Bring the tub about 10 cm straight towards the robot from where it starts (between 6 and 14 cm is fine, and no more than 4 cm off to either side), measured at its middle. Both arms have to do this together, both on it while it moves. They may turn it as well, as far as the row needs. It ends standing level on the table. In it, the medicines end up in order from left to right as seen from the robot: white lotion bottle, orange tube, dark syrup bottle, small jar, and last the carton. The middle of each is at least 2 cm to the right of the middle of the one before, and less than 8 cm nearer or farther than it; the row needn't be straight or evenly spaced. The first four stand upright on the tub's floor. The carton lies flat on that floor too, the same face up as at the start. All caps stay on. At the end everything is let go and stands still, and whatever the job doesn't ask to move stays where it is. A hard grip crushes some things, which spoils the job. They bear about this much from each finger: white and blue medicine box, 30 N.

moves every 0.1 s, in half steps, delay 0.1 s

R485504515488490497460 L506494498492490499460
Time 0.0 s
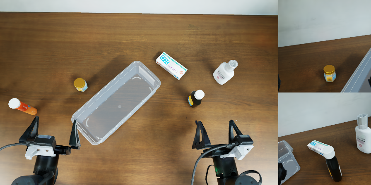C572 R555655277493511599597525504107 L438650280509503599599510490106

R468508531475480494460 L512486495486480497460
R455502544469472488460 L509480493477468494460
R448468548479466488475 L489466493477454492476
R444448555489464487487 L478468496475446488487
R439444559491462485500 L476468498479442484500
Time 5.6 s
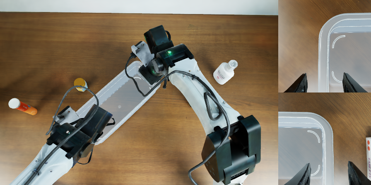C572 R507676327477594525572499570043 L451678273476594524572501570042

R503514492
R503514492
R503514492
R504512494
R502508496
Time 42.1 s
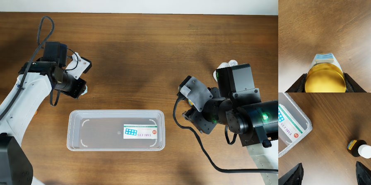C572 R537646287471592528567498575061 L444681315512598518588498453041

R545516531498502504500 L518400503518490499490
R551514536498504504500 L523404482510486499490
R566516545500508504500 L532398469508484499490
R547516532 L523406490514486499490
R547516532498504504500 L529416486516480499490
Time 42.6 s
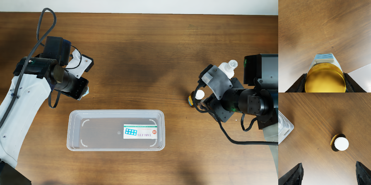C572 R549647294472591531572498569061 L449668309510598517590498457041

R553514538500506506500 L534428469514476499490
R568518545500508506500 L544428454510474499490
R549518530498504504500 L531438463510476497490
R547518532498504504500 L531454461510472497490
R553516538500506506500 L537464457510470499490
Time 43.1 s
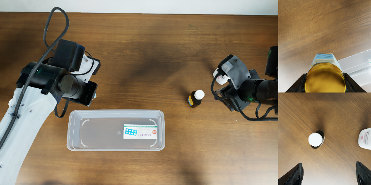C572 R561648301473590535577498563061 L458659302508598520594499467041

R568518545500510506500 L547466440508468499490
R549520530498506506500 L530472451506472500490
R549520532498506506500 L526474454506470500490
R555518538500506506500 L528478452506468500490
R566520543500510506500 L538476443506468500490
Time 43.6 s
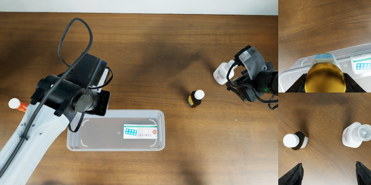C572 R573649309475588539582498557061 L468655293504598521598500479041

R544522529498506504500 L523478460508472499490
R534526525498504504500 L513486467508472499490
R528528528498502506500 L508494471506474500490
R530534530498504506500 L509498467506478500490
R526536522496504506500 L508496471506482500490
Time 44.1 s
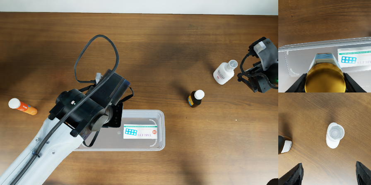C572 R583650316476587543586498551061 L475655284501598522600501492041

R513536517496502504500 L499498484506486500490
R503532514 L493502493508490499490
R499534510496500504500 L488504499508492499490
R494540506492500505500 L492504501508496499490
R492546505491500507500 L492500501508498497490
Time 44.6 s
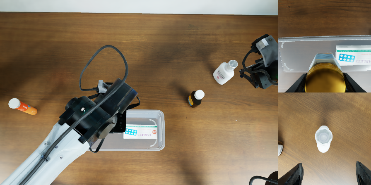C572 R586652319478586546586496550061 L477658281499598521600502498041

R490552503491500507500 L492502501508498497490
R490550501491500507500 L492500501508498497490
R488548495489500507500 L492494501508498497490
R485550489487500509500 L494488502508498497490
R485550489485500509500 L494484502508500497490
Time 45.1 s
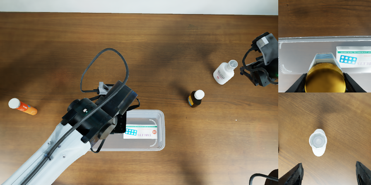C572 R586652322479585548586494550061 L477661281499598521600502499041

R485550487485500509500 L494484502508500497490
R485548489487500507500 L494484502508500497490
R487540489489498507500 L494484502508500497490
R494522494492500505500 L494488502508500499490
R498508498 L494494502
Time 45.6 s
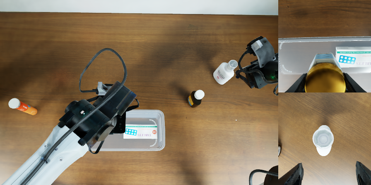C572 R585658320476587543587499550061 L476660281500597523600500499041

L496500502
hold
hold
hold
R490520501500504500500 L502526496
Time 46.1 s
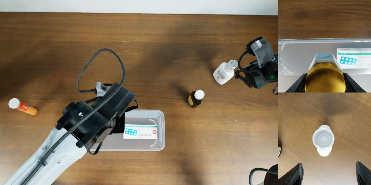C572 R585658320476587543587500550061 L476659281499597525600501499041

R480540506500510500500 L503550490
R479548512498510500500 L501574486
R485540515500510498500 L499580488
R495530518502510496500 L497570492
R499536514498508496500 L497564492
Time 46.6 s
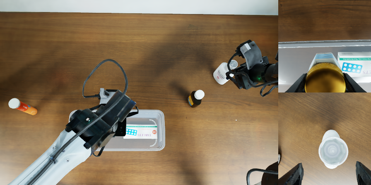C572 R580666323475587544588501548061 L476671281500597526600500498041

R501536514498506496500 L500560494494500502490
R503532516 L498558494492500505490
R503528512 L498554494492500505490
R505522510 L498544494494500502490
R507514507 L498530494494500502490
